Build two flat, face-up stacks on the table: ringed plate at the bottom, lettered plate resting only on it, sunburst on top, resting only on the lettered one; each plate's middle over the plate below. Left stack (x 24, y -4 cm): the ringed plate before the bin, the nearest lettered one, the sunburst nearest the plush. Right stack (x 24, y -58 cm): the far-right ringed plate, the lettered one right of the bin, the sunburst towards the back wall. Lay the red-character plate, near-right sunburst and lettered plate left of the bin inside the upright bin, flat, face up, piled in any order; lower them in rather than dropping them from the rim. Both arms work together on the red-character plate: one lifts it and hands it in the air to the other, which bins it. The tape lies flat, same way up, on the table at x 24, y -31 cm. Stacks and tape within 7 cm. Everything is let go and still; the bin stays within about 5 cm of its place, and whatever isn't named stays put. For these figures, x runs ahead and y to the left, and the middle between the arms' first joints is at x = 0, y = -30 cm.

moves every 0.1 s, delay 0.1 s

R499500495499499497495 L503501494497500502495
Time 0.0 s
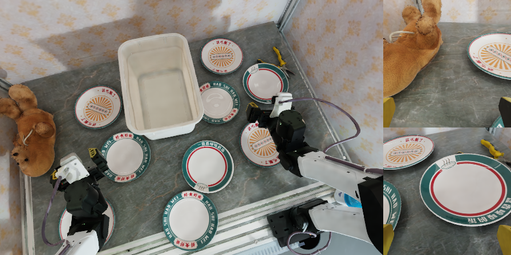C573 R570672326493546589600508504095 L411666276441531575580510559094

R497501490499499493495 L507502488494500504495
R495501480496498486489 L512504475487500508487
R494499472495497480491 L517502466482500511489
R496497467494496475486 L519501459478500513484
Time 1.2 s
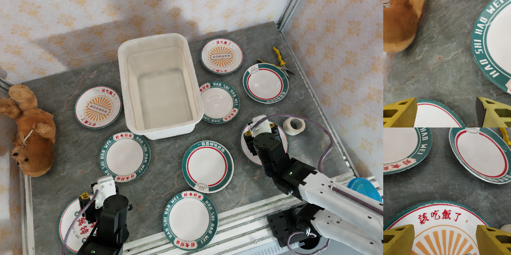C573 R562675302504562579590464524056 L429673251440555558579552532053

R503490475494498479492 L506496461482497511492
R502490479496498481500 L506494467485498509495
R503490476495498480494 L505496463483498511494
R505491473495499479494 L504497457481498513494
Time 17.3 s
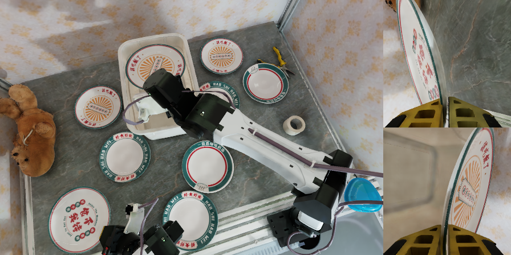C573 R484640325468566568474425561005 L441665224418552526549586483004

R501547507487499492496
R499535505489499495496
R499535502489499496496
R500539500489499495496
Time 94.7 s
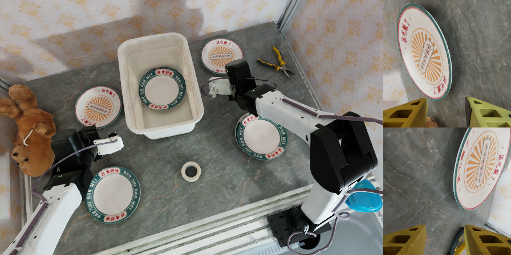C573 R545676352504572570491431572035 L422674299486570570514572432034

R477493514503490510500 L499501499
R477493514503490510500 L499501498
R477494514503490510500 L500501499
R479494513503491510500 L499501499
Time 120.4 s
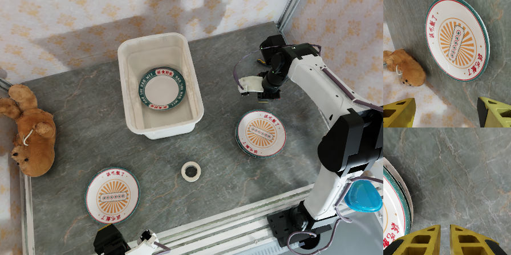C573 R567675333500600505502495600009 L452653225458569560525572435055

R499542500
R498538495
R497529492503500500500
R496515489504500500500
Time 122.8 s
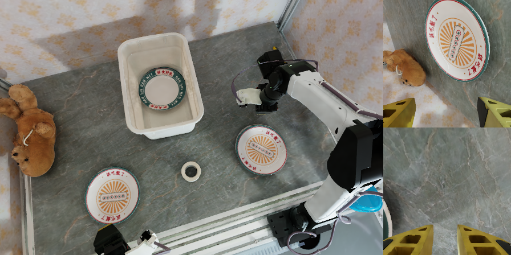C573 R566676324500600507502493600037 L452653225458569560525572435055

R503433496514500499529
R503449498512500498517
R503468499508501498500
R504484498505501497500
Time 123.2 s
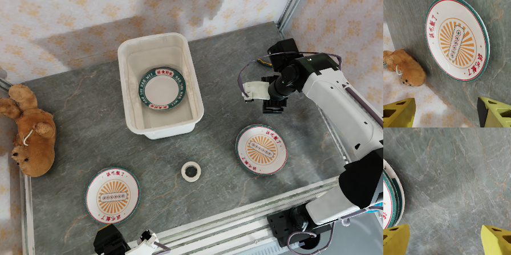C573 R566661324497599516502484599065 L452653225458569560525572435055

R504490498504501497500
R503490499504501497500
R503490499504501498500
R502490499504501498500
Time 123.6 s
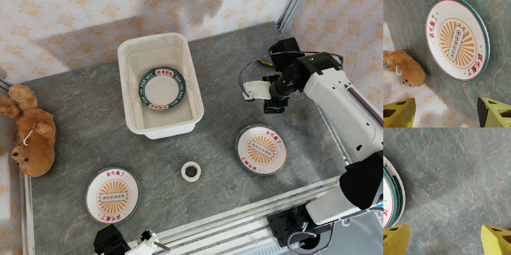C573 R567661324499599516502484599065 L452653225458569560525572435055

R501491499503500499500
R500496499
hold
R500504499
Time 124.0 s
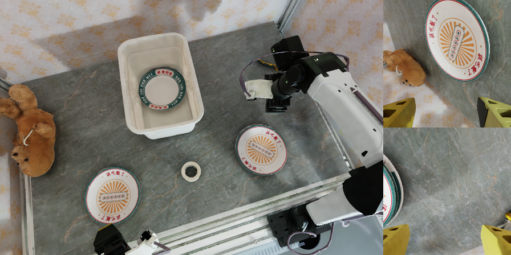C573 R567658324500598520502480598065 L452653225458569560525572435055

R500504499
R500504499
R499503499
R499502500
R499502500
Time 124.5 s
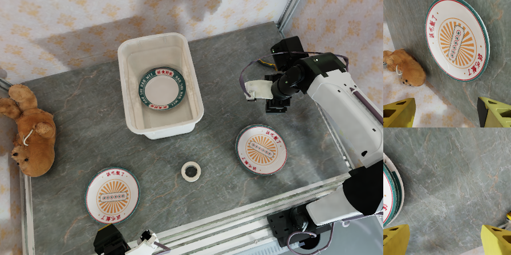C573 R567658323500598519502481598065 L452653225458569560525572435055

hold
hold
hold
hold
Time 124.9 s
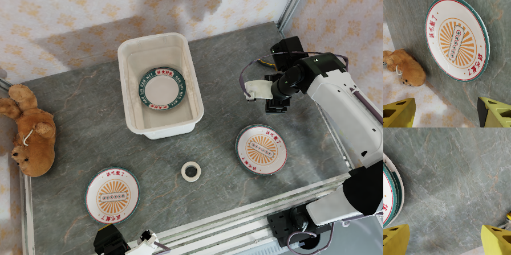C573 R567658323500598519502481598065 L452653225458569560525572435055

hold
hold
hold
hold
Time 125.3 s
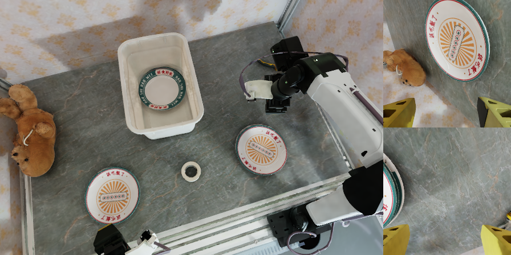C573 R567658323500598519502481598065 L452653225458569560525572435055

hold
hold
hold
hold
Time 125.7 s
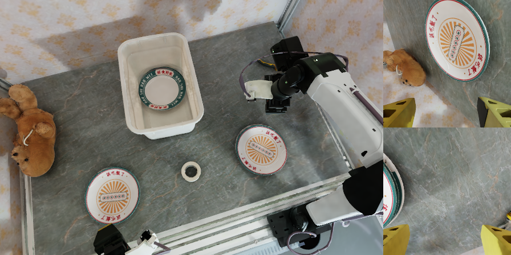C573 R567658323500598519502481598065 L452653225458569560525572435055

done
